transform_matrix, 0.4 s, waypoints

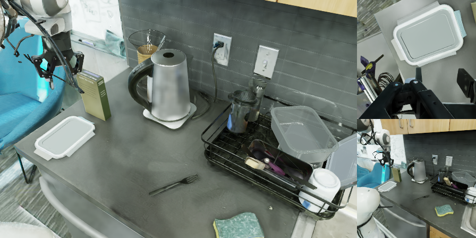R 445 329 209, -18 4 -98, 89 -43 -18, 54. Camera 14 -340 695, 64 38 -66, 51 -86 0
matrix: 0.428 0.885 -0.184 0.445 0.903 -0.428 0.039 0.329 -0.044 -0.183 -0.982 0.209; gripper: 0.054

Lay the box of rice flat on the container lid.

matrix: -0.011 1.000 0.024 0.539 0.897 0.020 -0.441 0.367 -0.442 0.017 -0.897 0.209; gripper: 0.076
